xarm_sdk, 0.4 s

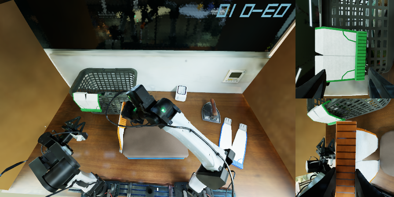R 257 96 372, 37 64 -67, -3 -72 -69, 27. L 322 401 200, 92 -40 -3, -4 -1 -100, 58. Camera -63 -19 862, 65 2 -76, 1 -100 -2
right.set_servo_cartesian([257.3, 95.6, 372.4, -134.1, -14.6, -16.6])
right.set_gripper_position(218)
left.set_servo_cartesian([322.3, 400.5, 199.8, -91.7, -1.2, -113.5])
left.set_gripper_position(466)

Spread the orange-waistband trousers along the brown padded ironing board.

right.set_servo_cartesian([257.3, 39.8, 326.8, -142.4, -17.9, -14.1])
right.set_gripper_position(0)
left.set_servo_cartesian([322.4, 400.5, 200.1, -91.7, -1.1, -113.5])
